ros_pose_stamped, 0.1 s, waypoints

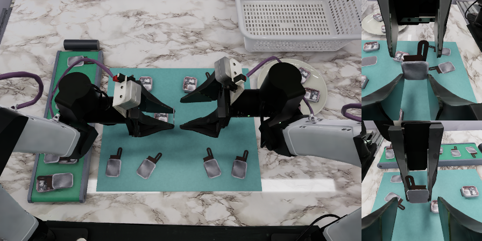R 268 -7 152, -2 100 -1, 100 2 -2, 59. L 266 29 124, 3 -100 -1, -100 -3 2, 34. Camera 7 3 704, 40 0 -92, 2 -100 1
right_pose: {position: {x: 0.2676, y: -0.0073, z: 0.1519}, orientation: {x: -0.502, y: -0.503, z: -0.487, w: 0.508}}
right_gripper: {position: 0.0586}
left_pose: {position: {x: 0.2657, y: 0.0287, z: 0.1238}, orientation: {x: 0.515, y: -0.489, z: 0.499, w: 0.496}}
left_gripper: {position: 0.0339}

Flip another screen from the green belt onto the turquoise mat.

right_pose: {position: {x: 0.2672, y: -0.0074, z: 0.1522}, orientation: {x: -0.502, y: -0.504, z: -0.487, w: 0.507}}
right_gripper: {position: 0.0599}
left_pose: {position: {x: 0.2650, y: 0.0285, z: 0.1271}, orientation: {x: 0.512, y: -0.489, z: 0.503, w: 0.495}}
left_gripper: {position: 0.0233}
